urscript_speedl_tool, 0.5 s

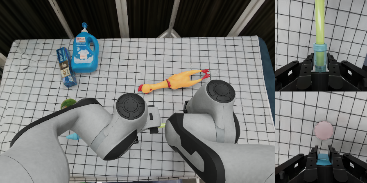R 195 746 153, -1 100 -3, 12 -2 -99, 22. L -24 739 123, -1 100 0, 12 0 -99, 26. Camera 852, -1 93 36, 100 1 0

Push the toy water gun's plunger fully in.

speedl(in_tool([-0.059, 0.000, 0.002, 0.00, 0.00, 0.00]), a=5) # right
rq_move(186) # right
speedl(in_tool([0.000, -0.001, 0.000, 0.00, 0.00, 0.00]), a=5) # left
rq_move(255) # left
